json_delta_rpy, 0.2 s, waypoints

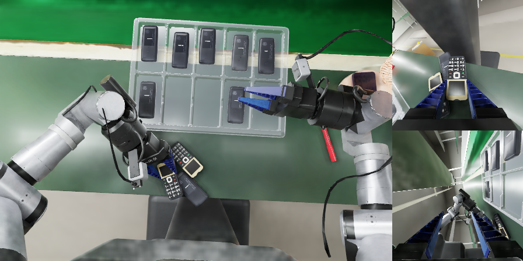R 342 -101 196, 20 98 3, -14 5 -99, 69. L 133 83 22, -64 -53 -56, -40 85 -36, 47. Camera 218 5 854, 5 0 -100, 5 -100 0

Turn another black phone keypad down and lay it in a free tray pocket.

{"right": {"position": {"x": 0.0, "y": 0.1, "z": 0.0}, "rotation": {"roll": 0.1, "pitch": -0.1, "yaw": 0.1}, "grip": 0.68}, "left": {"position": {"x": 0.2, "y": 0.0, "z": -0.1}, "rotation": {"roll": 0.3, "pitch": -0.2, "yaw": -0.7}, "grip": 0.29}}
